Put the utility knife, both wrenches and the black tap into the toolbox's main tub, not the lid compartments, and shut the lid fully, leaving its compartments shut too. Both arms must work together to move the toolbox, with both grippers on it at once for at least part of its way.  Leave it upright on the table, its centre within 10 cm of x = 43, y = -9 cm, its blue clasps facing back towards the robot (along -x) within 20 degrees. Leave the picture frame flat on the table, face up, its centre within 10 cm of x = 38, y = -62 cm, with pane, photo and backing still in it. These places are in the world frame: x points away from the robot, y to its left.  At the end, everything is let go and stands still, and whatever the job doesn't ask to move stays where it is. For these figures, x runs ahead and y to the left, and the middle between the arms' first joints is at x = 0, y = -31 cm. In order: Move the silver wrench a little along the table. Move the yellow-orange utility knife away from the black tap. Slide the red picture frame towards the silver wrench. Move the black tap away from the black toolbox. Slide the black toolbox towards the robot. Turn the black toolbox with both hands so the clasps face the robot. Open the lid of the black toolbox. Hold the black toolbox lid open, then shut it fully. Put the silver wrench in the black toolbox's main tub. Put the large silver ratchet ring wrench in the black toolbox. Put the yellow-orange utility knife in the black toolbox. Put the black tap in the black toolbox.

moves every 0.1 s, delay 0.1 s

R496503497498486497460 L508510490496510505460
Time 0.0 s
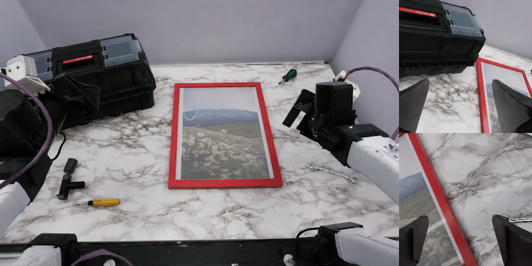C553 R578642358522558578588523458085 L432608358504505600591459498086

R491506494496472495460 L516519481492520510460
R497512486495453490467 L519529457488535519470
R504512479496440487492 L519535438485546525500
R511513472497432485500 L516535422486553530500
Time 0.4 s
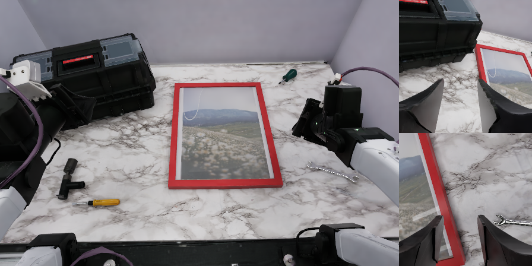C553 R580647355503564577597517482040 L432614350521515597594471484044

R511515468497428484500 L518531413488558531500
R510516467496426485500 L517519416490559532500
R512513469496425486500 L516515420490558532500
R519506473497424486500 L509524429487558535500
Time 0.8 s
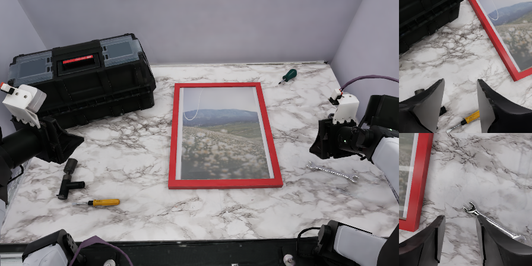C553 R589655345472573562594507534040 L430622332547539579587495451044

R526506472497423486500 L500530435484559539500
R529511477496424487500 L499542447483560543500
R531516481495425487500 L501554458482562546500
R526527488498443492500 L509565469482563545500
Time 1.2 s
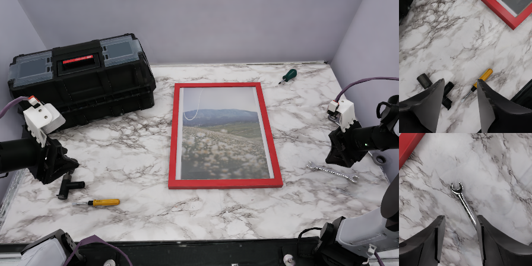C553 R598658342455581538565500576040 L430632322557566549559508420044

R522537492500463495500 L516568481484559540500
R509534488499478499500 L512562489490540527500
R498523487499489501500 L507555497495524516500
R495510491500493501500 L501550500499510507500
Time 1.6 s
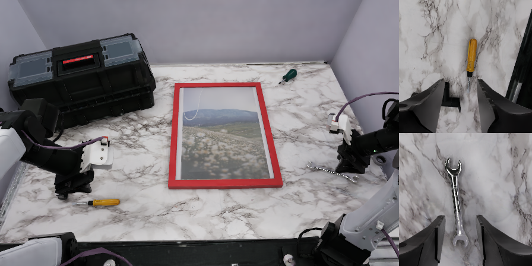C553 R603669341449583523540500592040 L437653317548588506508503400044

R495505494499496502500 L501547501500505503500
R497502495499498502500 L502537496499503500500
R497501496 L503528493497503500500
R497501496 L503514495
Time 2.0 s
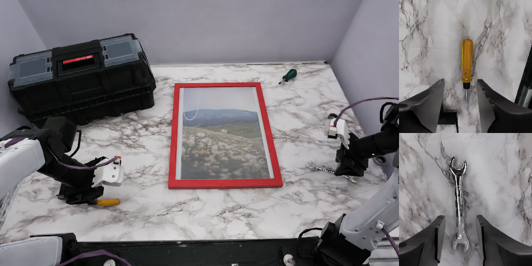C553 R603670340449583522538499592040 L436667316545589503506501400044

R497501495 L503506496
R497501495 L503502496
R496500495 L503501495498502499500
R496499496 L503501493497502498500
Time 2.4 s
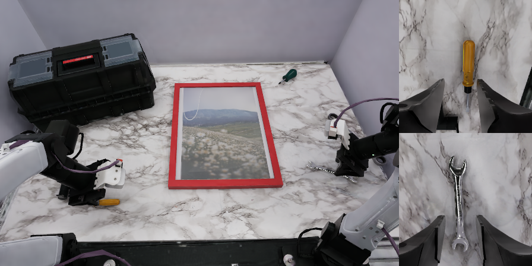C553 R603671340448583522537499593040 L436668317545589504505502400044

R496499496 L503501492497502498500
R497499497 L503501492497501499500
R498500498 L503500492497501499500
R499500500 L503500493497500499500
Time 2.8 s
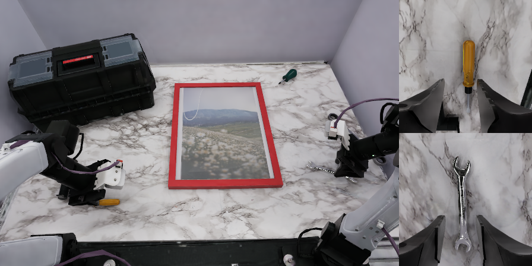C553 R602671339447582520537501593040 L436668316545589503504502400044

L502499495497500499500
L502499497
L502499498
L502499500
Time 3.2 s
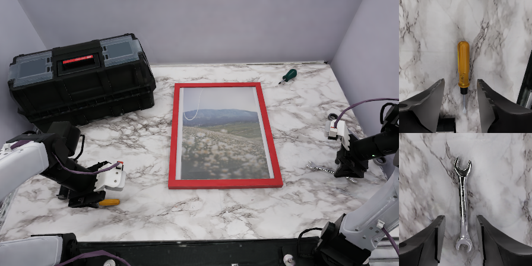C553 R602671339447582520537501593040 L436668315545589501503499400044

L501499501
L501499502
L501499502
L501499502
L500499502
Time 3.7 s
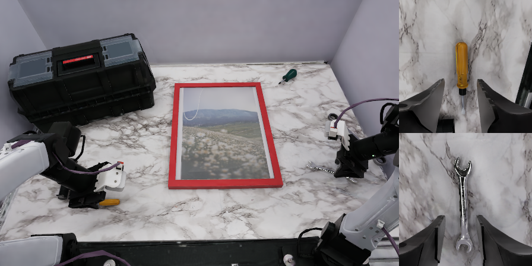C553 R602671339447582520537501593040 L437668314546589500503499400044

L500499502
L500499502
L500499502
L500499502
L500499502
L500499502
L500499502
R501502501 L500502502
R502504502 L500505501
R503507503 L501508501
R504507504 L501510500
R504506504 L501512498500499500500
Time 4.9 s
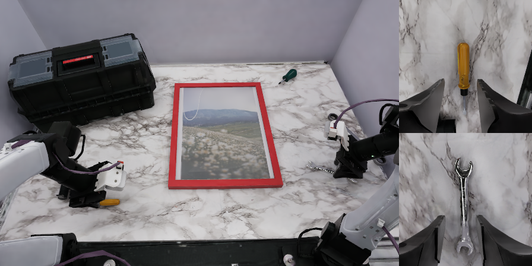C553 R602672339446582519537503593040 L437669315546589501503500400044

R504505504 L501514496
R504505504 L501515496
R503506503 L501515496
R503506502 L501514496
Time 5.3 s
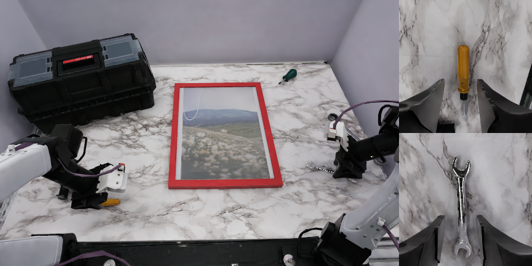C553 R603673339446582520537502593040 L437671315546589502504500400044

R502507502 L501514497
R502509502 L500514498
R502509502 L500513498
R502510502 L500511498
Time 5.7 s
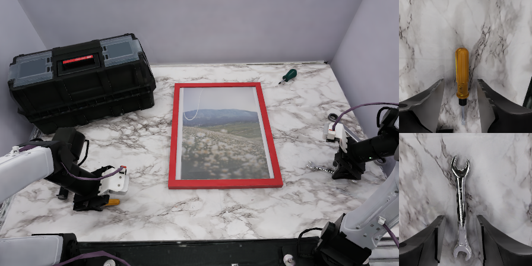C553 R602676339446582519537503593040 L437674315546589501504500400044

R503509503 L500508498
R503508503 L500506497
R502510502 L500506496
R500500500500500500500 L500500500500500500500
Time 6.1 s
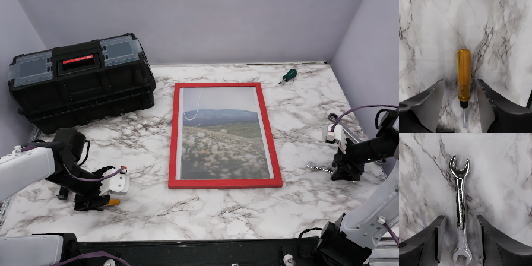C553 R603676340446581520538502593039 L437675315546589502504500400044

L500500500
hold
hold
R500500500500500500461 L500499501500500500460
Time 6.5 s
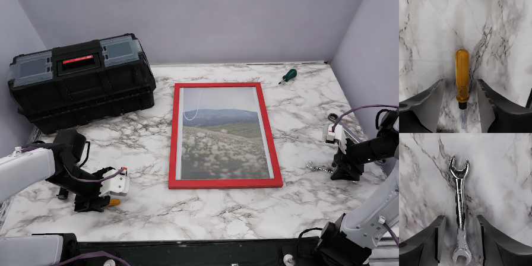C553 R602676340445581521538502592039 L437675315546589502504500400044

R500500500500500500461 L500499502500500500460
R500500500500500500476 L500499501500500500470
R500500500500500500491 L500499502501500500484
R500500500500500500491 L500499502501500500484
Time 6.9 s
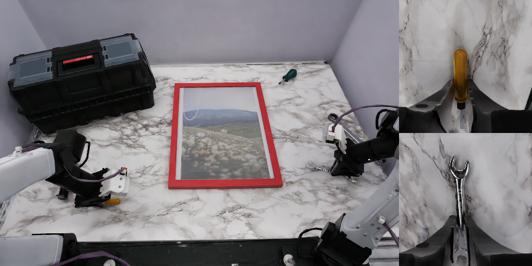C553 R602676340445581521538502592010 L437675315546589502504500400017

R500500500500500500491 L500499502501500500484
L500499502
L500499502
L500499502
L500499502
R498494497498500501491 L500492496498500500490
R496488495497500502491 L500486490495500500490
R504475498497507501491 L501468492495498500490
R514464503498514500491 L502453494496497500490
R527462511502534497491 L519448512499498500490
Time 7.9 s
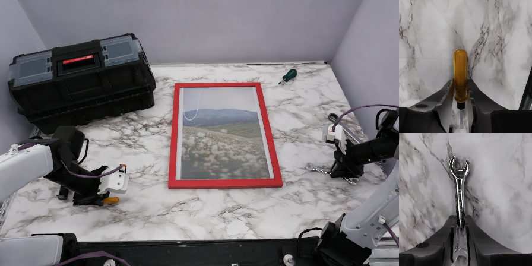C553 R602674338444581518541508591010 L438668316546589502505500400017

R535464515504551496491 L534452526499499500490
R536472512505562496491 L553470528498504500490
R536481510505565497491 L561486527497505501490
R536489510505565498491 L548505496498506501490
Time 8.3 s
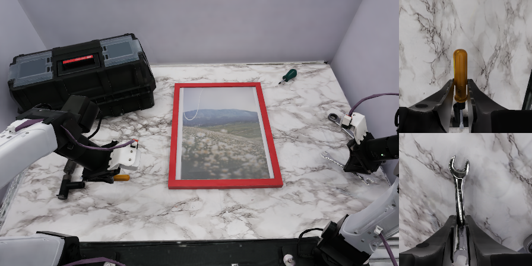C553 R610667339460582540575505566010 L450656324547588501498503400017

R540492510506565497491 L533514473502507500490
R541498510506557494491 L513529471504503500490
R541503509507549492491 L503542477504501501490
R535510510506531492491 L498543493504499502490
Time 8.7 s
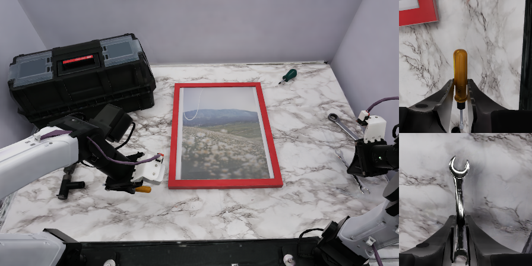C553 R614669337484583553598508517010 L462660316548587493487500401017

R528515509506517492491 L497540501503498502490
R522513508505508492491 L495530503502498503490
R516513505503505494491 L494524502501499503490
R515506505503504494491 L494517502502499503490
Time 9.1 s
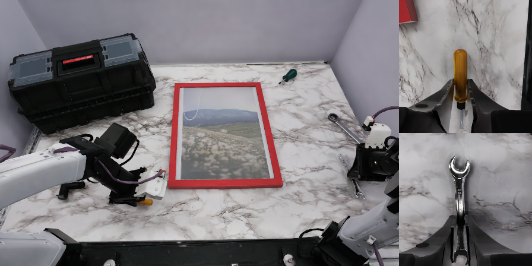C553 R617676337494583555600508500010 L462672313547588492487498401017

R515500506503504493491 L494512502502499503490
R514499505502503494491 L494508502502499503490
R513499504502503494491 L494506502502499503490
R513499504502503494491 L493507500501499503490
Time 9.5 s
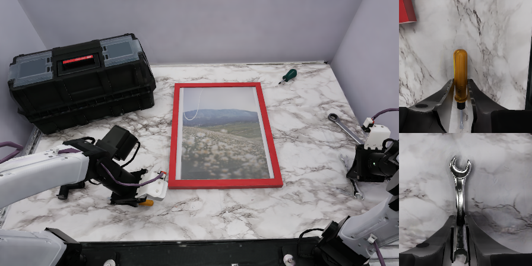C553 R618676337495583556600507499010 L462673313548588493487499401017

R513499504502503494491 L493507500501499503490
R512499503501503495491 L494506500501499503490
R509499502501502496491 L495504500
R506499501501501497491 L497502501
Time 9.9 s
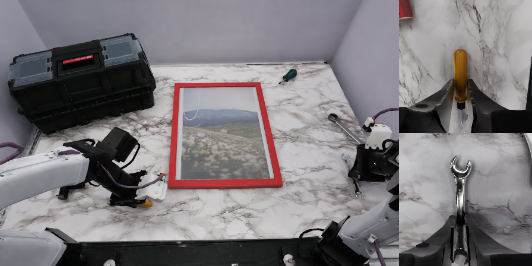C553 R620676338498582557600504498010 L461674313546589494488500401017

R503499501
hold
hold
hold
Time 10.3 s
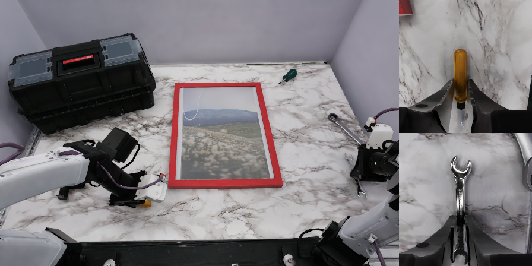C553 R621676338501582557600501497010 L460674313545589495488500401017

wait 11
R499499500500500501540 L501500499499500500534
R499499500500500501540 L501500499499500500534
R499499500500500500537 L501500500499500500531
R499499500500500500506
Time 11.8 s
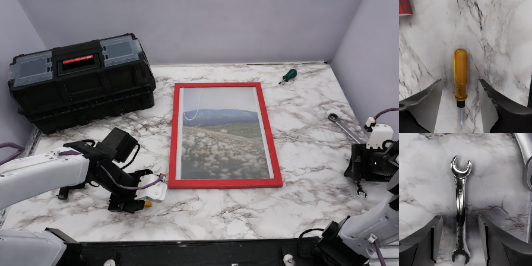C553 R621676338501582557600502497048 L460675313545589495488500401049

hold
hold
L501498500
L501498501
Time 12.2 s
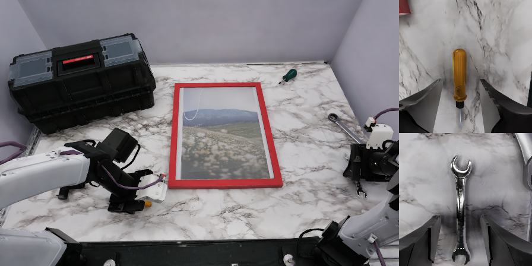C553 R621676338501582557600502497052 L460675313545589494488499401050

L501498501
L501498502
R495496496498500503500 L498492495498501500500
R491491492496500505500 L495485489495501502500
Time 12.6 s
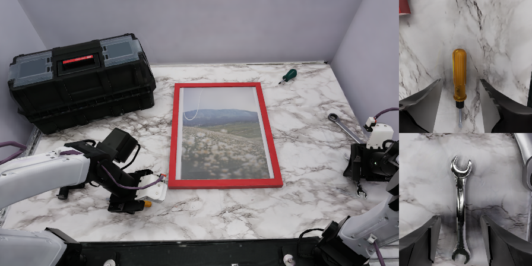C553 R621676338500582557600502497052 L460675313544589494488499401050

R490473491494503505500 L494465492496500502500
R493454494495505503500 L494446499498498501500
R482447507492507500500 L483445520502480499500
R467451515487508497500 L468454534502462499500
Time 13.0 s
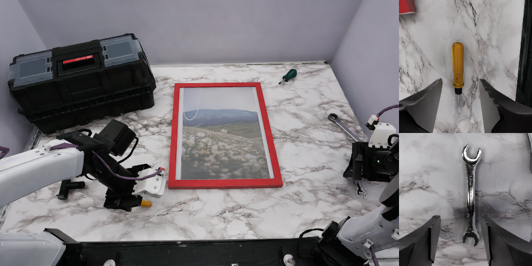C553 R618666336500584554600504494052 L460662315545589496491499400050

R443471520482506498500 L448474543500445500500
R434487518479507499500 L439486548499438500500
R434494516479508499500 L432491547500434501500
R436495518479508498500 L430492547502433502500
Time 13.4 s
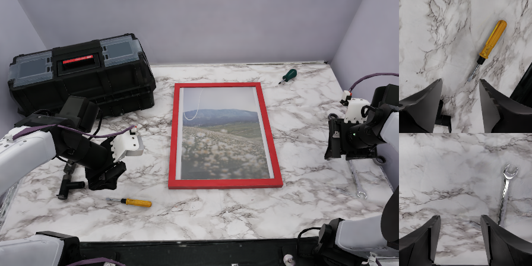C553 R594658344497591541600503500052 L442656327542589520549496413050

R437496522479508497500 L427493540503432502500
R436495524480507496500 L425494534504432503500
R439500528483505496500 L422495527505432503500
R443506530486504496500 L421495524506434504500
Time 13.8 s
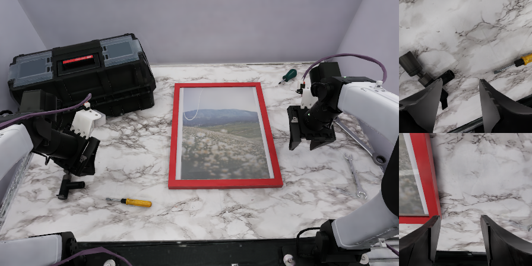C553 R571657352496597523600503503052 L421656334520589540593496463050

R462522525492504496500 L435508520506448505500
R479536519497503496500 L447519517506462505500
R496537507499503495500 L469526510504479505500
R504533502499503495500 L483531500500489503500
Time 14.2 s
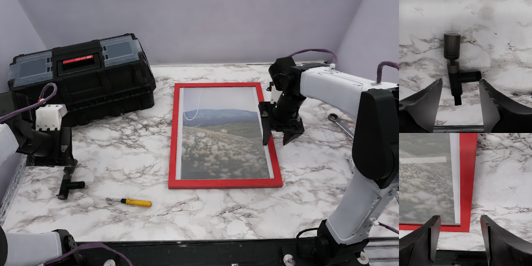C553 R559664356496599516600504503052 L406660338500589546600497505050

R505523502499502495500 L490520499500494504500
R505515504500502496500 L490509502502497504500
R504510506501501496500 L489502504503497505500
R504509505500501496500 L490501504503497505500
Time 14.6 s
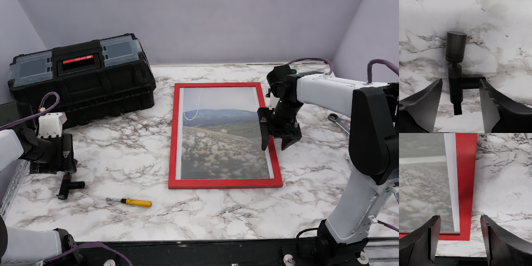C553 R559667356496599515600503502052 L405665337500590544600496508050

R505509503500501495500 L491502502502498505500
R505509503499501495500 L492502501502498504500
R504508503499501496500 L493502500501498504500
R502506501 L494500501501499503500
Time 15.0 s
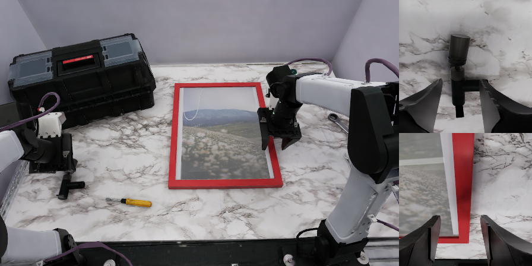C553 R560669356499599515600501501052 L404666337497589545600498509050

R501502502 L496499501
R499498502 L498499501
R499498501
R499498501
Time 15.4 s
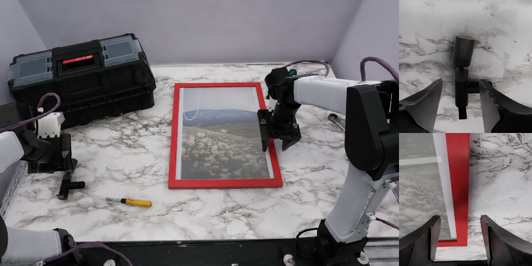C553 R561670357501599514600499501052 L403666337495589546599500510050

R499498501
R500498501
R500498501
R500498501
R500498501
R499498501
R499498501
hold
R500498501
R500498501
R499498501
R499498501
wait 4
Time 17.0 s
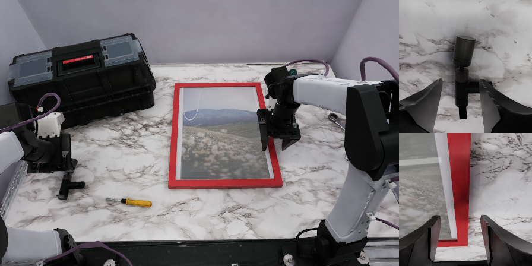C553 R561670357501599515600499501052 L403665337495589546599500510050

hold
R500502499 L501503499
R500504499 L501506499
R501505500501500501500 L500508499
R501507500 L499509501
R501508500 L498507504
R501509499 L498508505
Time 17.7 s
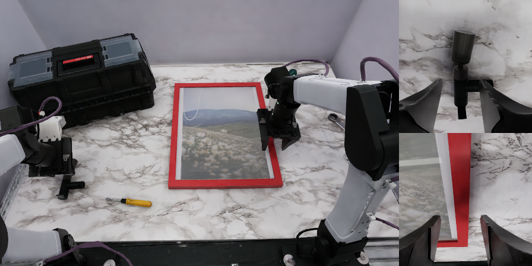C553 R560670358501599516600499501052 L403668335496589544599500510050

R501511497 L499509505
R502512496 L499511505
R502513495 L498512505501499500500
R502513495 L498512505
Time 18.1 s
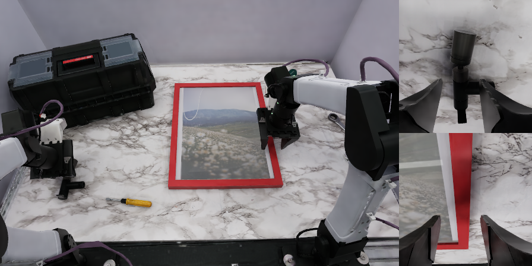C553 R560670358500599517600500501052 L403670335495589545599500510050

R502514494 L498512505
R502514494 L498509505
R502516493 L498509506
R502518494 L498509506
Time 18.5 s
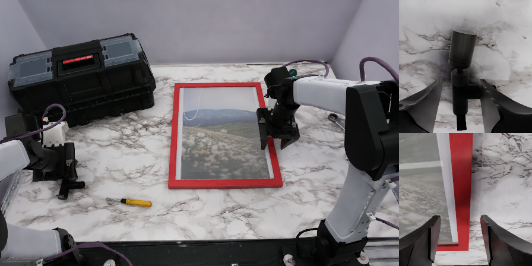C553 R560670358500598518600500501052 L404673335495589545599500510050

R502519494 L498510505
R502521494 L498508505
R503523493 L498505505
R503522493497501500500 L498503506
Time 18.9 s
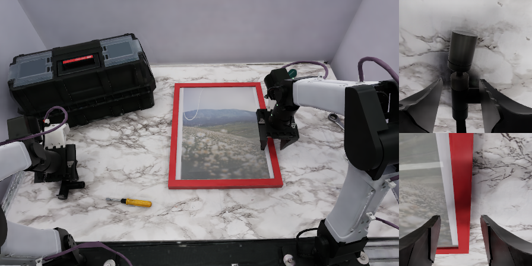C553 R560672359500598518600500501052 L403675335495589545599500510050

R503519493497500500500 L498502505
R502516493 L499503504
R502515493 L499503504
R502515492 L499502503
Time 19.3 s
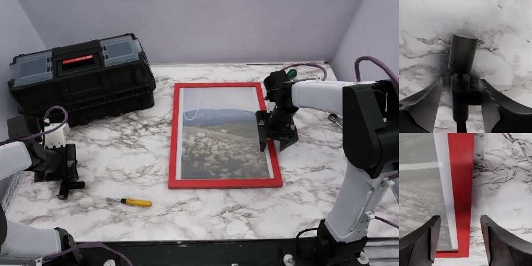C553 R560673359500598518600500501052 L403675336495589546599500510050

R502514492497500500500 L499501502
R502512493497500500500 L499500502
R500500500500500500500 L500500500
L500500500
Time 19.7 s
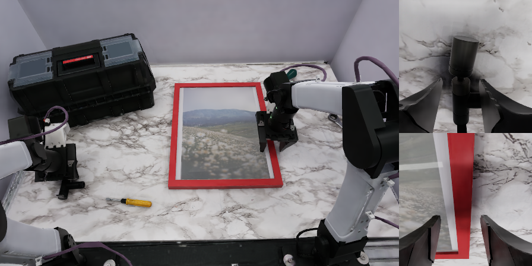C553 R560674359500598518600500501052 L403675336495589546599500510050

R500499500
hold
R501499500500500500460 L500500499500500500460
R501499500500500500460 L500500499500500500460
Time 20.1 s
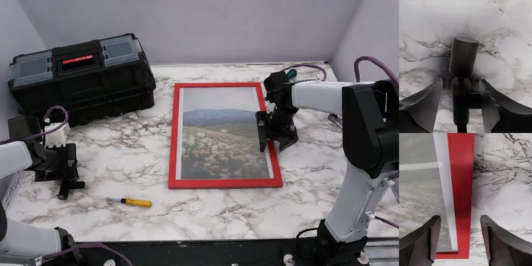C553 R560674359499598518600501501041 L403675336495589546599500510038

R501500500500500500460 L500500499500500500462
R501500500500500500478 L500500499500500500478
R500500500500500500478 L500500499500500500478
R500499500500500500478 L500500499500500500478
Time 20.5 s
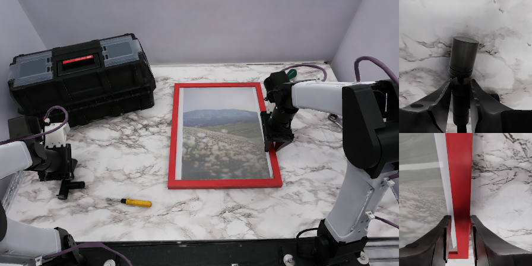C553 R560674359500598518600500501023 L403675336495589546599500510023

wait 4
R500497499 L503495493497500499490
R501493498499499500490 L505491487494500498490
R508492496500498500490 L508471486493501498490
R514491494500496500490 L510452488494502498490
R527491489501495500490 L528443496499517500490
R539490482501494499490 L547443502504531501490
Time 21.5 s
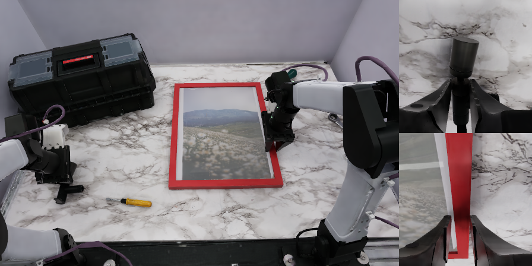C553 R562674359498598518600501502023 L405667332497591541600499510023

R549490476501494499490 L570460498504543500490
R553490475501494499490 L582475492502548499490
R552490477502494499490 L584483490501549499490
R551491477502493499490 L584485491502549499490
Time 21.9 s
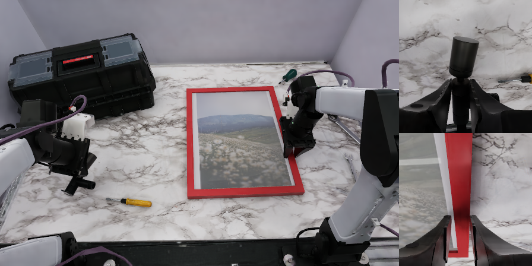C553 R578673351498599516600501503023 L428659331516590541594499466023

R549491478502493499490 L585486490503549499490
R548491478503493499490 L586486491504549498490
R545492480503494499490 L587486493504550498490
R542492480503495499490 L588486494504550497490
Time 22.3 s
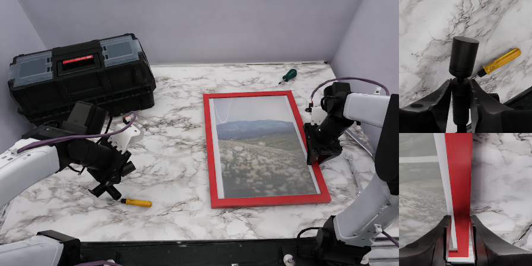C553 R594673345498599516600501504023 L453659326533590527565498424023

R534493485503496499490 L590487494505551496490
R527495489503497499490 L592488493505552495490
R515498493503497499490 L594490496506552493490
R507500496502498500490 L595493498507552492490
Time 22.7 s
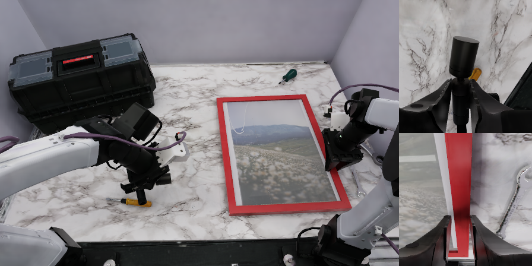C553 R604673340498599516600501504023 L478660322541591506521497402023

R503500499502498499490 L578509502507537491490
R502498500502498499490 L560523503506524491490
R502498500502498499490 L535528502504512493490
R502498500502498499490 L520528500502507495490
